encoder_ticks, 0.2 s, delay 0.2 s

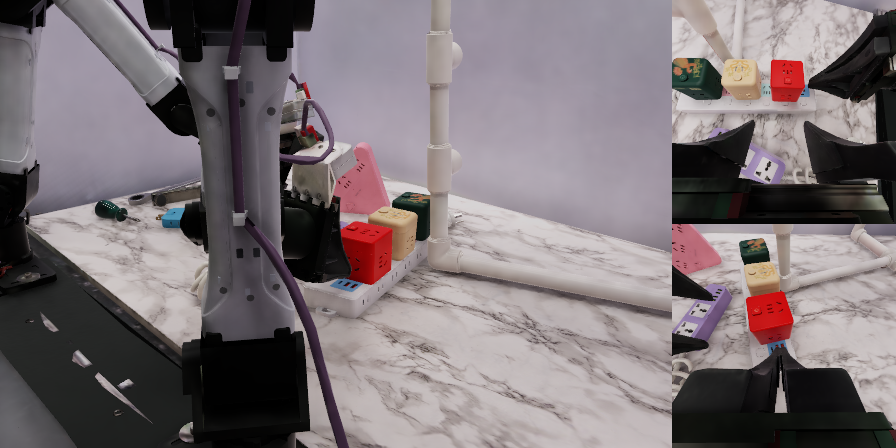R joints 55 85 19 38 51 21, 269 -122 66, 95 2 -31, 3 -100 1, 0. L joints -33 101 49 23 40 16, 315 -11 92, 21 -90 -38, -97 -25 5, 78. Camera -208 -612 369, 65 68 -34, 73 -69 0
2678,3013,2261,2484,2629,2290,0,1674,3198,2608,2306,2505,2234,78

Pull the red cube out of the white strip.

2678,3013,2261,2484,2629,2290,0,1620,3208,2582,2409,2431,2191,78
